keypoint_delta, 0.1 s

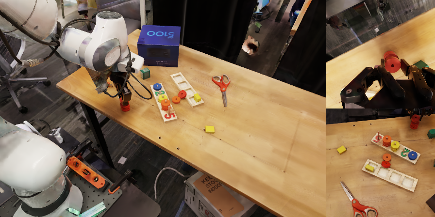R -154 640 618, -2 100 -2, -49 1 87, 36. Camera 698, 0 75 67, 100 0 0

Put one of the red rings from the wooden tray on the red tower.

R497510498486501535521500473
